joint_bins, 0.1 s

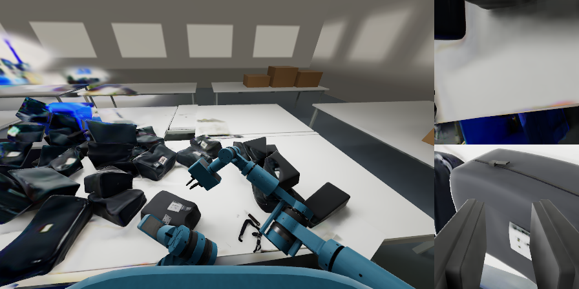R joints 155 -116 48 45 57 -72 -111, 533 138 171, 2 70 -72, -32 -67 -67, 19. L joints -89 -115 166 -114 77 142 6, 318 243 166, 40 53 -75, -23 -73 -64, 68. Torso joints 269. Base. Camera 56 2 744, 83 0 -56, 0 -100 0

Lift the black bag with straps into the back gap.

128 128 128 128 128 128 128 63 128 128 128 128 128 128 128 241 128 132 129 128
